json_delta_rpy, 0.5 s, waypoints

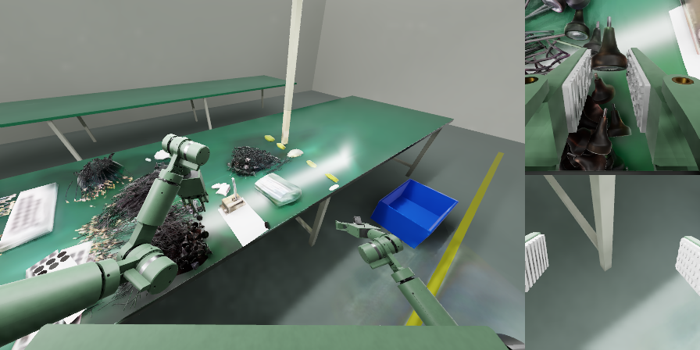R 663 -428 -106, 73 -2 -68, -3 -100 -1, 85. L 598 275 85, 17 5 -98, 23 -97 -1, 26. Base. Camera 110 1 648, 79 1 -62, 0 -100 0

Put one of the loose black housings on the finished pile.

{"right": {"position": {"x": 0.0, "y": -0.1, "z": -0.2}}, "left": {"position": {"x": -86.3, "y": 89.5, "z": 6.3}, "rotation": {"roll": 0.3, "pitch": 0.7, "yaw": 1.8}, "grip": 0.24}}
